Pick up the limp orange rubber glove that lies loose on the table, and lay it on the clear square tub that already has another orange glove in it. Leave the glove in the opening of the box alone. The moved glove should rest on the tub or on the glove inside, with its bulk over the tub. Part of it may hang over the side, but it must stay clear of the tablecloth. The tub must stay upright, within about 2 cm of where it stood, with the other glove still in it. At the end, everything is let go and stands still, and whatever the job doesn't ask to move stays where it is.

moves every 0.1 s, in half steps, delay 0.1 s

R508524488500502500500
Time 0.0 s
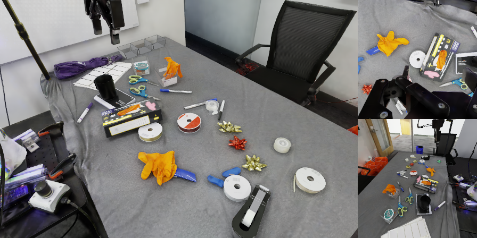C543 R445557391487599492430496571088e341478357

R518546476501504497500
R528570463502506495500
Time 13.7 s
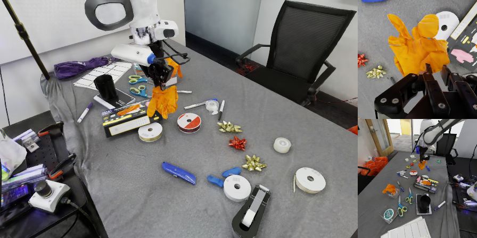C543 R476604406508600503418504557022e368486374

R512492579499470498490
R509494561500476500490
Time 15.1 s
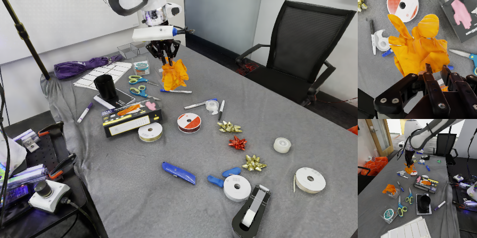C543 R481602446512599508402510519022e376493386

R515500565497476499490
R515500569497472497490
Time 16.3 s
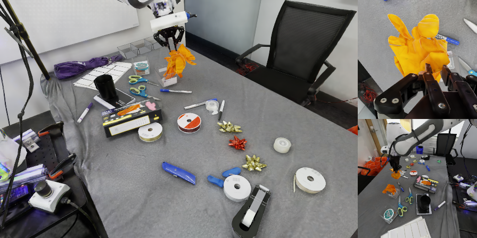C543 R485603479514598514403516484022e385507399

R513508570499482498490
R507516572497486499490
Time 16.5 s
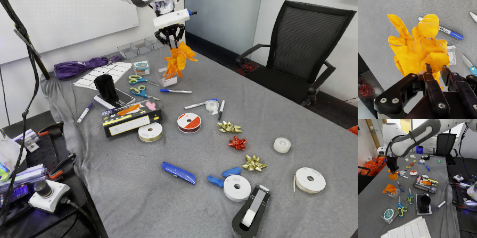C543 R485604485514598515404517480022e387510401

R502520585497486499490
R484534578497490499490
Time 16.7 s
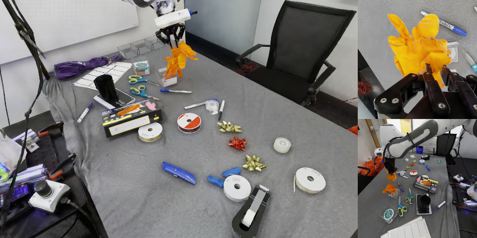C543 R485605490514598515404517477022e388513404

R468550565497494499490
R457560549
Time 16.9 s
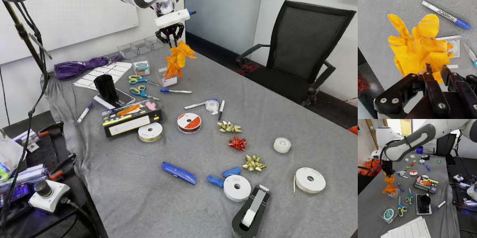C543 R483609496513598515405516474022e388517406

R451562535
R448560525
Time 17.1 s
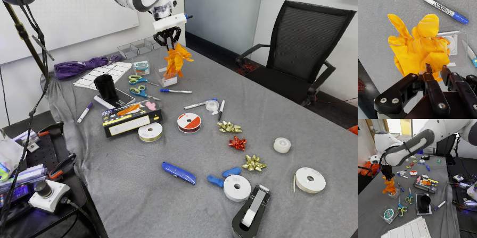C543 R479614499512598514405516474022e388518409

R447558513
R460538501
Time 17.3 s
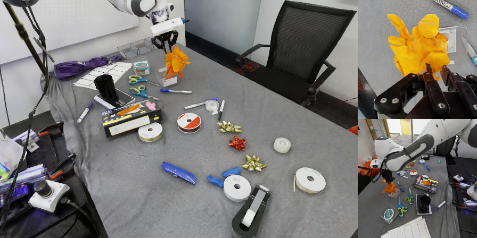C543 R475619501512598514405516474022e387519410

R462530498
R467524494
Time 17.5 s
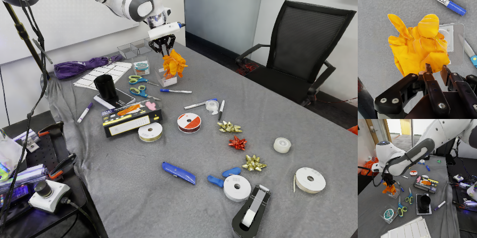C543 R472622502512598514405516474022e386519411

R467522494
R467518494
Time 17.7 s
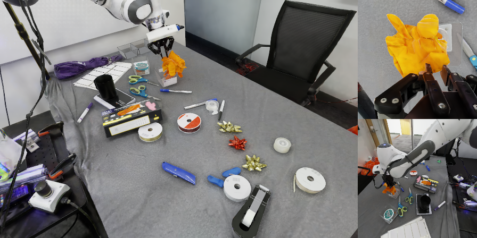C543 R470625503512598514405516474022e386519411

R471512492
R475508493
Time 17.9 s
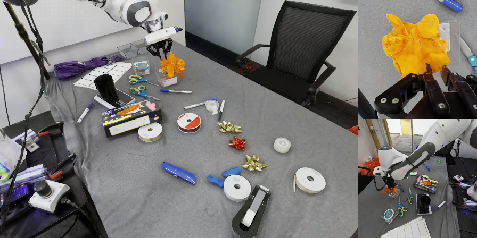C543 R468627503512598514405516474022e385519412

R477504492
R479504491
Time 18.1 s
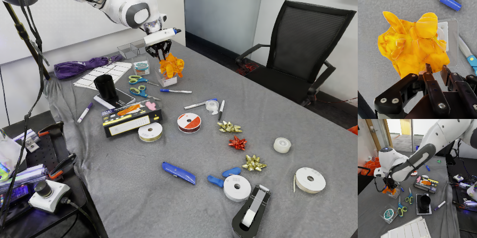C543 R467628503512598514405516474022e385519412

R478504489
R477504490
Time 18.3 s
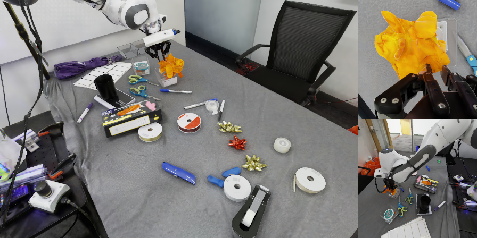C543 R466629503512598515405516474022e385519412

R481500490
R485496489
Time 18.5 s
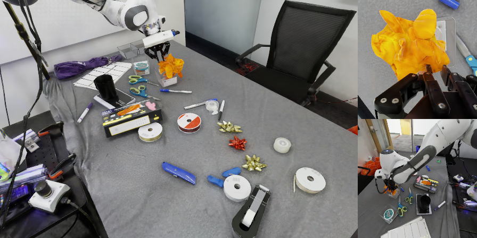C543 R465630503512598515405516474022e385519412

R489492489
R491490488
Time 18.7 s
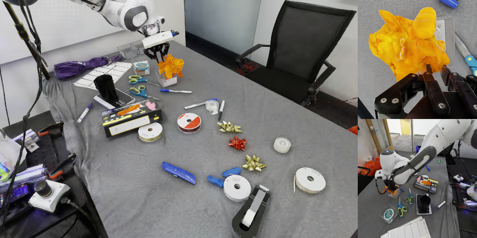C543 R465630504512598514405516474022e384519412

R491488488
R491488488
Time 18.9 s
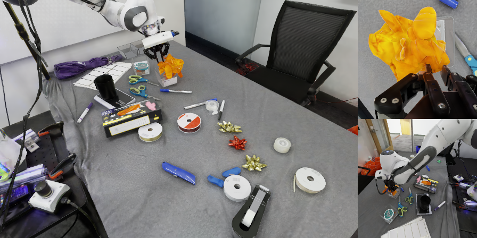C543 R465630504513598515405516474022e384519412

R491490488
R492492490
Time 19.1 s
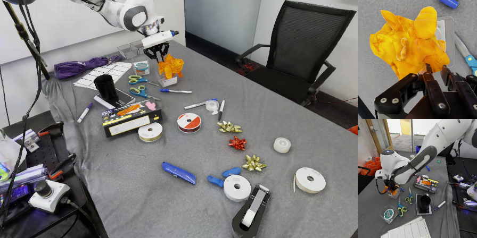C543 R465629503513598515405517474022e384518412

R493496492
R496500495
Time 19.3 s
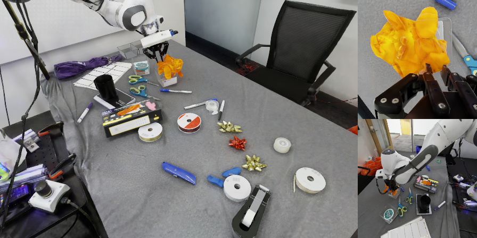C543 R464629502514598515405517474022e383517411

hold
hold
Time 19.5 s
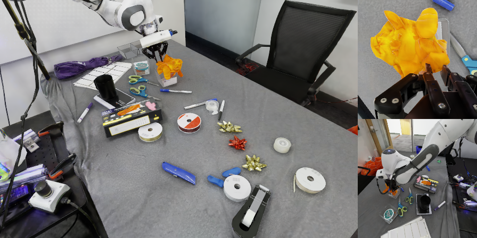C543 R464629502514598515405517474022e383516411

R503502503
R505500502
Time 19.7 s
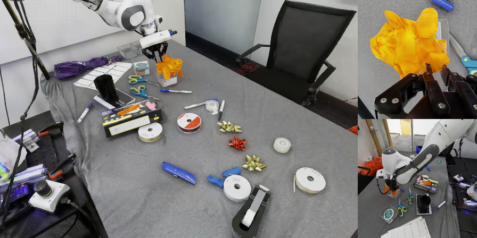C543 R463629502514598515405517474022e383516411

R505500502
R505500502
R505500502
R505500502
R505500502
R503500503
R503500503
R503500503
R503500503
R503502503
R501502504
R501504502
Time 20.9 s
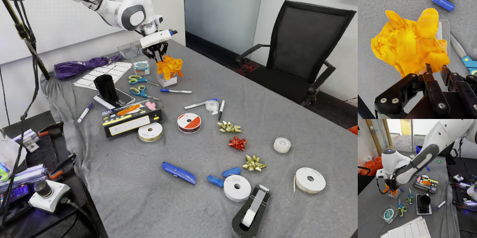C543 R464628502514598515405517474022e383516411

R501504502
R501504502
R492512501
R482518499
R482514499500498500535
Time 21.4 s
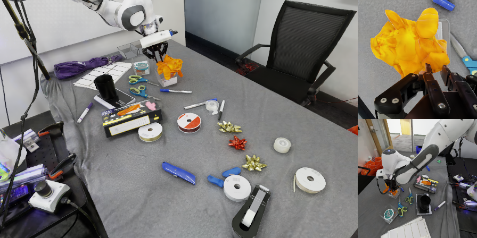C543 R463629502514598514405517474022e383517411

R486510497500500500535
R491504495500500500535
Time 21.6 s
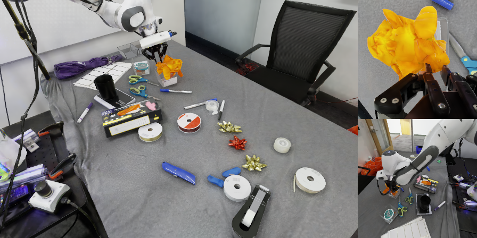C543 R462630503513598514405517473031e383517412

R493502494502500499526
R495500493502500499516
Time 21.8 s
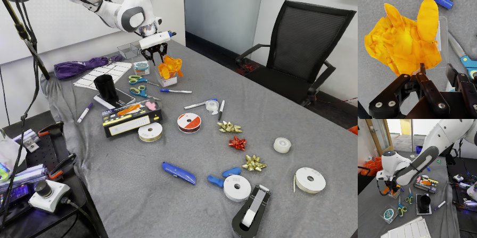C543 R462630503513598514405517473050e383517412

R495500493502500499506
R494500491
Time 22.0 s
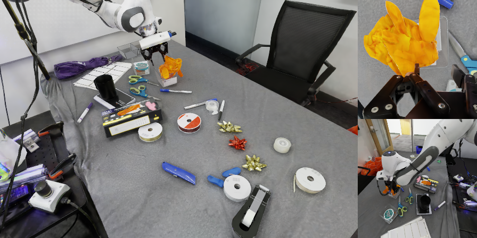C543 R462631503514598515405517473058e383517412

R494500491
R495496493
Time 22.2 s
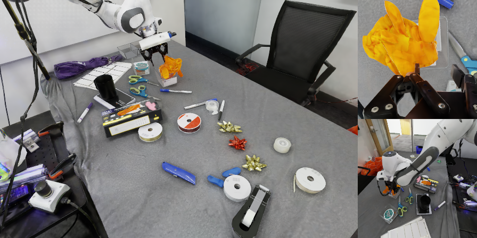C543 R462631503514598515405517473057e383517412

R495494493
R498492494
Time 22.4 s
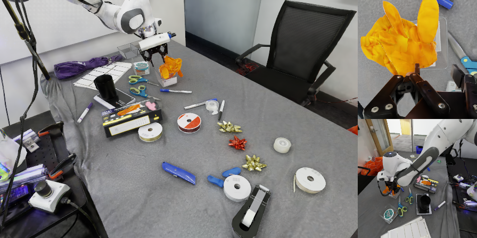C543 R462631502514598515405517474057e383517412

R499492496
R499494496
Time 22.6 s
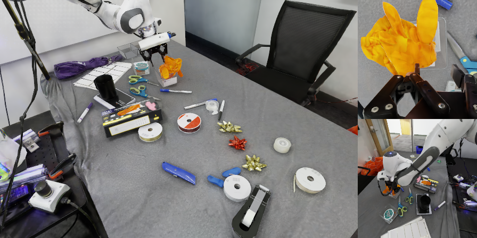C543 R462631502514598515405517474057e383516411

R497476499498500501508
R497456499498500501508
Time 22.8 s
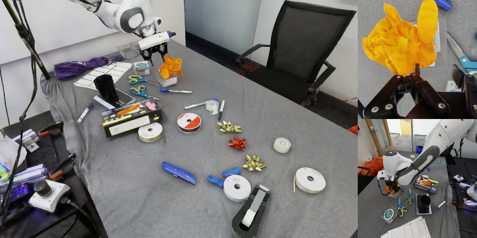C543 R462630502514598515405518474058e382515411

R494424496498500501514
R487400488496500501507
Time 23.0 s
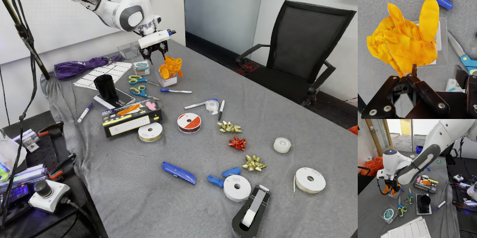C543 R463626502515598516405519474065e382514410

R476382477497500503515
R468374468495500504510
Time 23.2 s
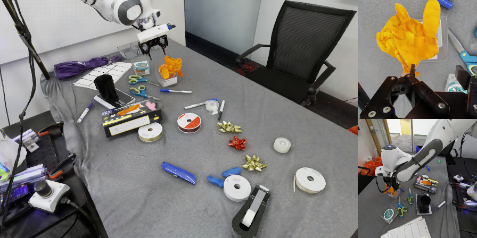C543 R463617502515597516405519474073e380510408

R461388462495500504515
R460404458495500504508
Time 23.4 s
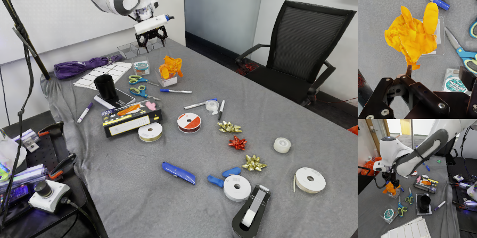C543 R461608500515597516405519474081e377505405

R466442468495500504507
R474476478495500504500
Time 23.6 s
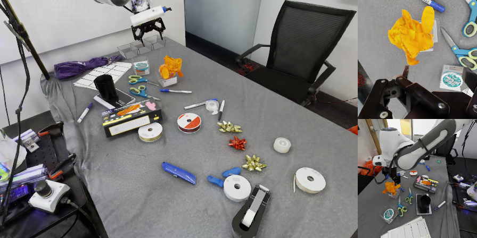C543 R459601498515597516405519474088e374501402

R484498487495500504500
R490508496
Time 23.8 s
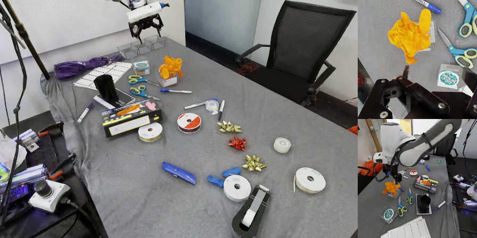C543 R458599496515598516405519474088e373499400

R493508499
R496506501
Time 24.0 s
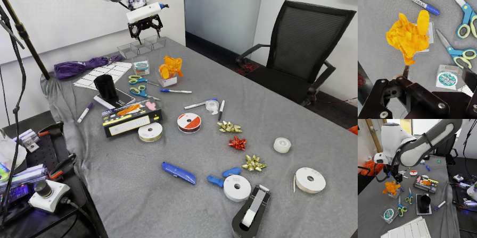C543 R457600496515598516405518474088e373499400

R497502503
R500502504
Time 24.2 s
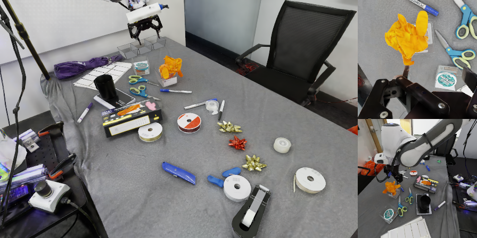C543 R457600495514598515405518473088e373499400

R502500506
R505498507
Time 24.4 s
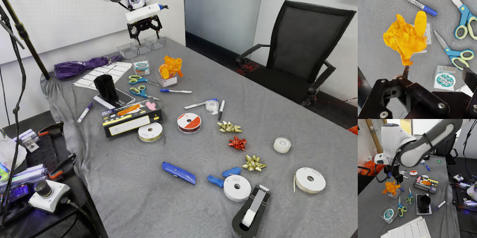C543 R456601495514598514405517473088e373499400

R507498506
R507500506
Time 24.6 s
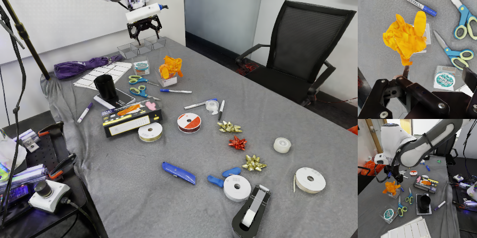C543 R456600495514598514405517473088e373499400

R507502506
R504504505
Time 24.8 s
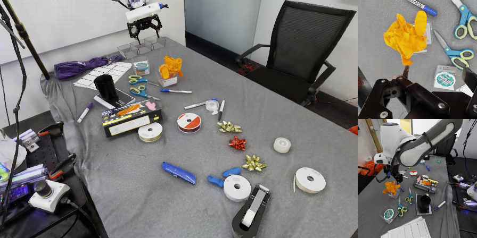C543 R456600496514598514405517474088e373499401

R503504503
R503504501
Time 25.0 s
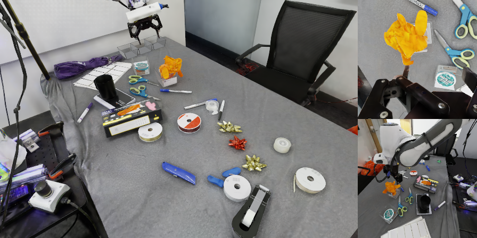C543 R457600496514598514405517474088e373499401

hold
hold
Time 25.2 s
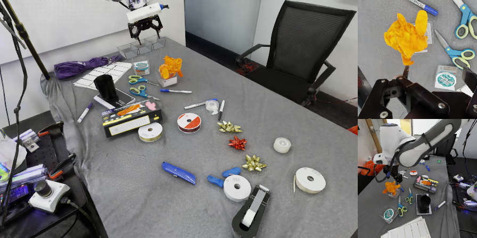C543 R457601496514598514405517474088e374499401

hold
hold
